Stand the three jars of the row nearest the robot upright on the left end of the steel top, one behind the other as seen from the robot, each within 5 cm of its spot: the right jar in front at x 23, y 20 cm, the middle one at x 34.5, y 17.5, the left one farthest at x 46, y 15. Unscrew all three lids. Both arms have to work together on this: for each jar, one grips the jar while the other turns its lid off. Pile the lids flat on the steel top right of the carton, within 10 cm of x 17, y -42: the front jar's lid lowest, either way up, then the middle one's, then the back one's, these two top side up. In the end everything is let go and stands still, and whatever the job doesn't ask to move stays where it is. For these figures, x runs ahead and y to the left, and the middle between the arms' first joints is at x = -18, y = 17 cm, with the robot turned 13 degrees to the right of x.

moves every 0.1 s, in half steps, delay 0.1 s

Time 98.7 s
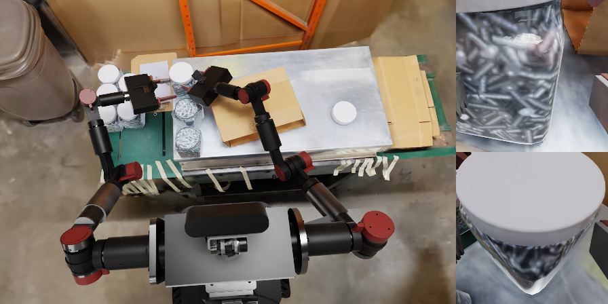C573 R462757398435556551561499579069e546749309 L445768395591525533534500406066e401759305

hold
R500502504
R500504506
R496502506
R493500508
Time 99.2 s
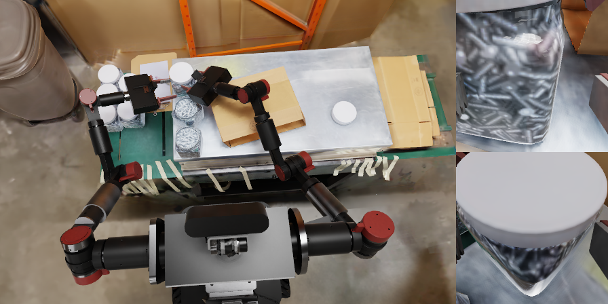C573 R461758399435556551561499579069e546749309 L445768395591525533534500406066e401759305

R494500506
R496500502
R498500500500500500480
R500500500500500500480
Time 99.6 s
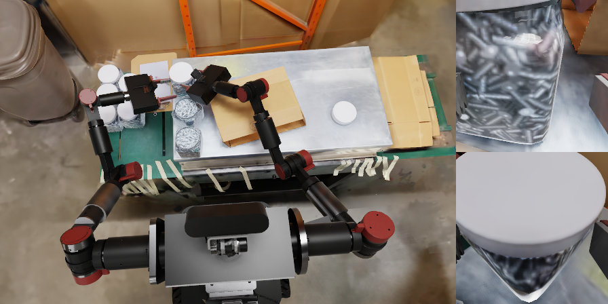C573 R461758400435556551561499579068e546748310 L445768395591525533534500406066e401759305

R500500500500500500484
R498500500500500500488
R498498500500500500489
R500498500500500500489
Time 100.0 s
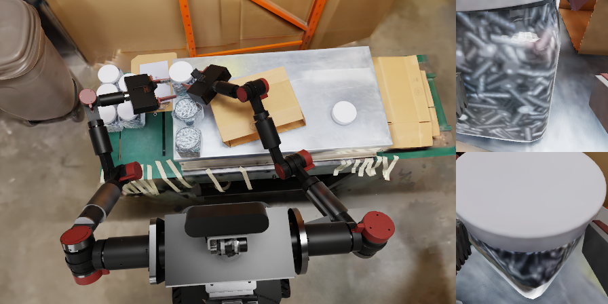C573 R461758400435556551561499579061e546748310 L445768395591525533535500406066e401759305

hold
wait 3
R496500500500500500514
R496500502500500500510
R502494496500500502506
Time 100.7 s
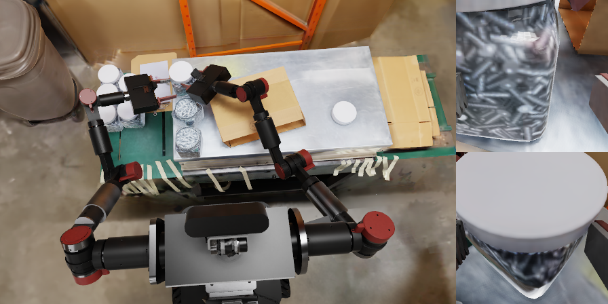C573 R461758400435557551561499579070e546748310 L445768395591525533534500406066e401759305

R511488493
R511486489500504500500
R509488487500508500500
R503496490500514500500
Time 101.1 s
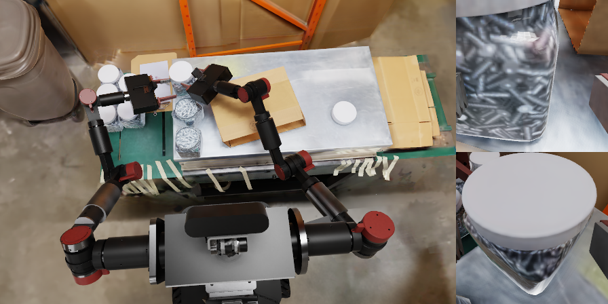C573 R462754398436555553564499577070e545749308 L445768395591525533534500406066e401759305

R495504492500520500500
R494504494500516500500
R494502496500510498500
R494506502
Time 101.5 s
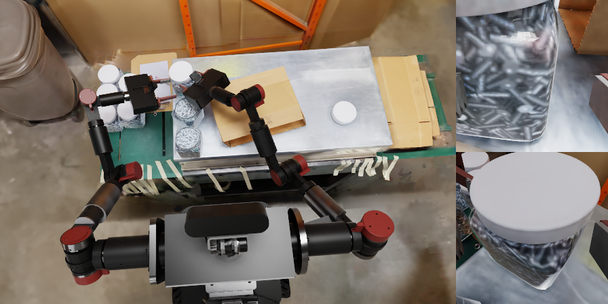C573 R461755396443556560572499569070e543750305 L445768395591525533534500406066e401759305

R494510506
R495508508
R496504506
hold
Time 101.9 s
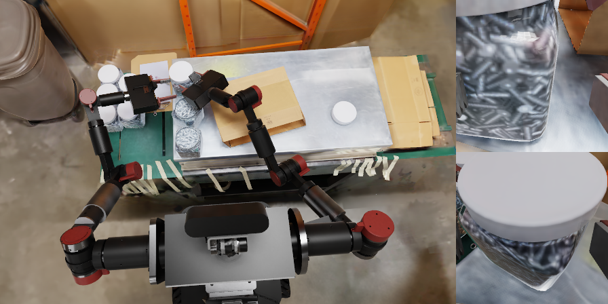C573 R461757397444557560573499569070e542750305 L445768395591525533534500406066e401759305

hold
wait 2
R500500502
R500498504
R495498508
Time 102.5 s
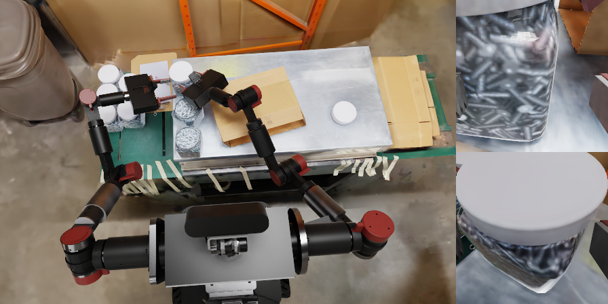C573 R460757398444557560573499569070e542749305 L445768395591525533534500406066e401759305

R491500509
R494500506
R498500504
R498500502500500500480
